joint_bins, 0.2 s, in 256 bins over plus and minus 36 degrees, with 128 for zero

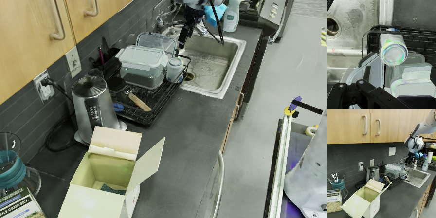R joints -8 24 -35 -112 31 142 -60, 511 -414 239, 21 -4 -98, 4 100 -3, 89. Camera 241 528 801, 26 -67 -69, -93 -36 0

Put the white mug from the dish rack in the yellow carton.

128 128 128 128 129 128 129 255
